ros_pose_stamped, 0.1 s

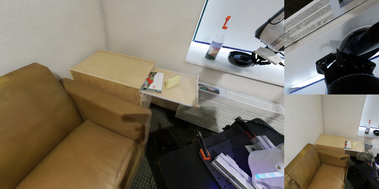R 508 -609 96, 33 -24 -91, 91 33 25, 9. Camera 62 442 484, 67 -28 -69, -34 -94 6
pose: {position: {x: 0.5075, y: -0.6095, z: 0.0960}, orientation: {x: 0.577, y: 0.789, z: 0.002, w: 0.211}}
gripper: {position: 0.0085}

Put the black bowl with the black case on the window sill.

pose: {position: {x: 0.5069, y: -0.6089, z: 0.0892}, orientation: {x: 0.577, y: 0.789, z: 0.002, w: 0.212}}
gripper: {position: 0.0003}
